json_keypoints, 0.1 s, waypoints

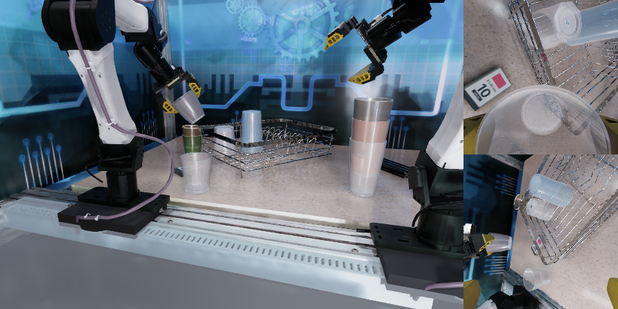R 296 -141 322, 41 74 -53, 16 -63 -76, 92. L 279 277 214, 50 -37 -78, 32 -76 57, 71. Camera -508 -101 294, 92 28 -27, 29 -96 0
{"right": {"points": [246.6, -230.7, 386.2, 286.3, -106.0, 365.1, 304.7, -176.9, 279.9]}, "left": {"points": [219.2, 321.9, 308.2, 293.5, 242.7, 239.9, 264.0, 311.3, 188.4]}}

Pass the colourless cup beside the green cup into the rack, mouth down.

{"right": {"points": [249.3, -225.2, 384.7, 292.2, -99.7, 383.6, 308.7, -157.1, 287.6]}, "left": {"points": [225.0, 287.9, 326.3, 294.5, 205.2, 268.2, 281.5, 235.9, 230.7]}}
